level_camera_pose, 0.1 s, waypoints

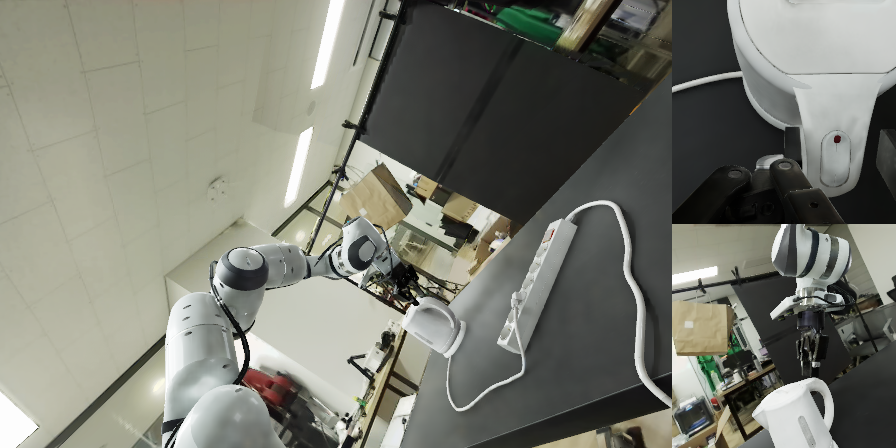R 263 159 1132, -21 87 44, 90 -1 43, 45. Camera 345, 29 -17 94, 51 86 0
R566540533479587544590499543045

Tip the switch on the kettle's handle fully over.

R565539532479588543590500543045
